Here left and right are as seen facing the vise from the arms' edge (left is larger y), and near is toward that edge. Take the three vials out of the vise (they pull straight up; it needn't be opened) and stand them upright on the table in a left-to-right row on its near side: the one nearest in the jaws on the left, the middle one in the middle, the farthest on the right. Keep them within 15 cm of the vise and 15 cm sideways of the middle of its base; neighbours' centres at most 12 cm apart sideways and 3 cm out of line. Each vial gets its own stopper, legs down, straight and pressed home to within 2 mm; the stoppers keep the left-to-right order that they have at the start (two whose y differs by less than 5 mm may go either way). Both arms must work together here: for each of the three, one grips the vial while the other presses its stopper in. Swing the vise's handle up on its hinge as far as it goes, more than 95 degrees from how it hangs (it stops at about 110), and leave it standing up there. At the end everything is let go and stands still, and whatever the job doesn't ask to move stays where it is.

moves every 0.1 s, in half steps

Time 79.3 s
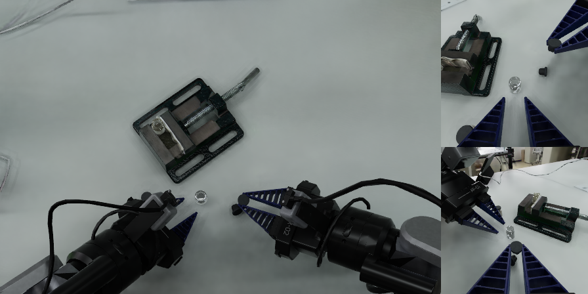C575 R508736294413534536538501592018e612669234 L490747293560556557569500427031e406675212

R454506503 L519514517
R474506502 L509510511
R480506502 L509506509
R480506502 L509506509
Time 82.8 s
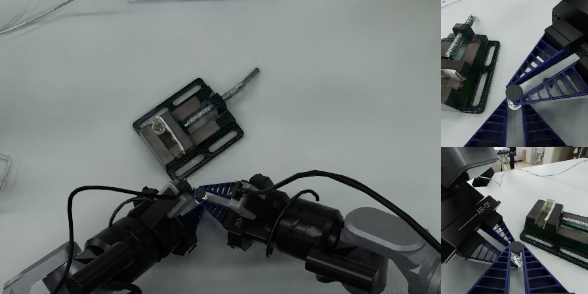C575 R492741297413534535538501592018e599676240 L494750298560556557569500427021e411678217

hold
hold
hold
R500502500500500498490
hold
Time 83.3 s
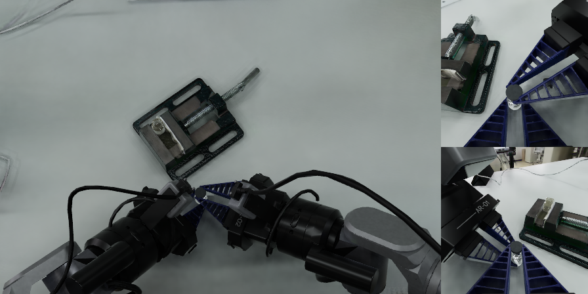C575 R492741297413535536538501592018e599676240 L494750298560556557569500427021e411678217

R500506498
R500512498
R500516500
R502516502
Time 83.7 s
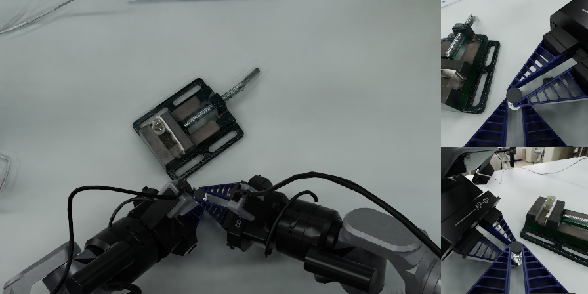C575 R492743297413534535538501593018e598677240 L494750298560556557569500427021e411678217

R502512500500502500514
R502508500498502500509
hold
R500502496
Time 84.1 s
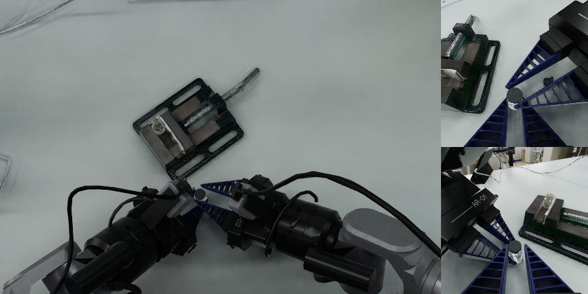C575 R492744298413534536539501592026e597678239 L494750298560556557569500427021e411678217

R504486494
R508470495
R504474498
R498486500
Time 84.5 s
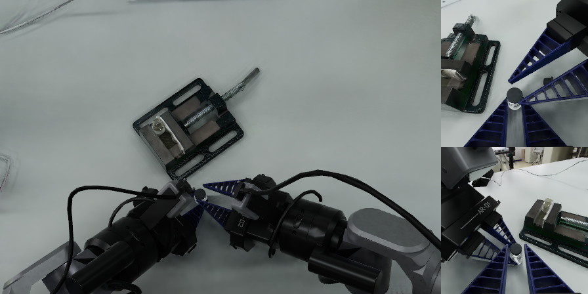C575 R493740297413535536539501592026e600675240 L494750298560556557569500427021e411678217

R500498498500500500474
R502500502500500500474
R502508502500500500489
R502514502
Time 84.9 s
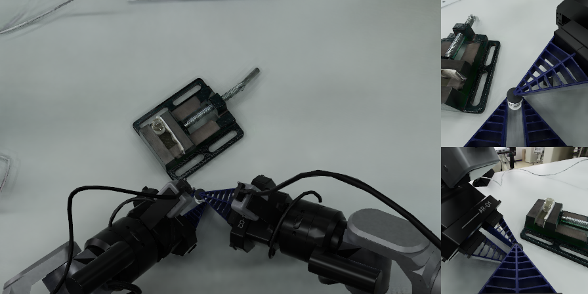C575 R493741297413534535538502592000e600676240 L494750298560556557569500427021e411678217

R502514502
R502514502
R502516502
R504518502
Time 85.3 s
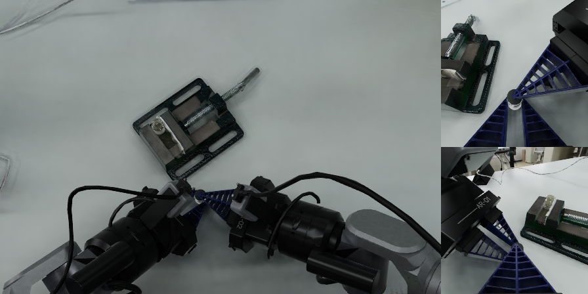C575 R492743297413534535538502592000e598677239 L494750298560556557569500427021e411678217

R504518502
R506516500
R508516501
R508514499
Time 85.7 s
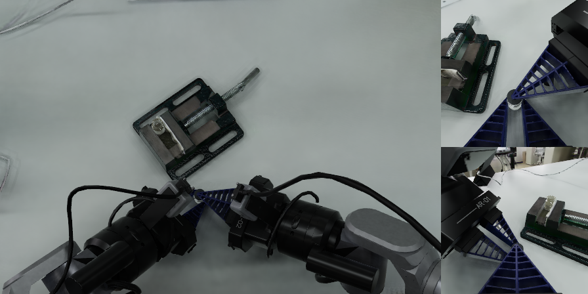C575 R492743297412533535538502593000e598678239 L494750298560556557569500427021e411678217

R508514499
R508514499
R508514499
R508514499
R508514499
R508514499
R508514499
R508514499
R508514499
R508514499
R508514499
R508500499500502496504
R508486499
R508478499
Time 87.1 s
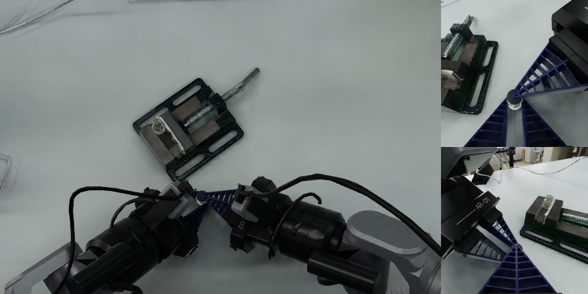C575 R493742297413534536539501592000e599677239 L495750297561556556568500427021e411678217

R506474498 L494500504
R517480493 L494500504500498500514
R527482490 L494500504500498500512
R525490494496514494532 L496502500500500502507
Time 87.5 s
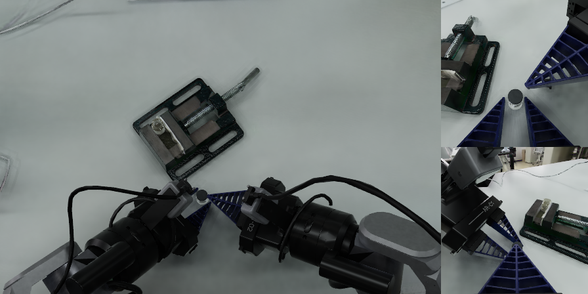C575 R497738296415536538541500591005e604674238 L495750297560556557569500427031e411678217

R514496499495530490532
R505494492495532492521 L491488491
R505496492495532492500 L481474483
R506496496487522487500 L479454480
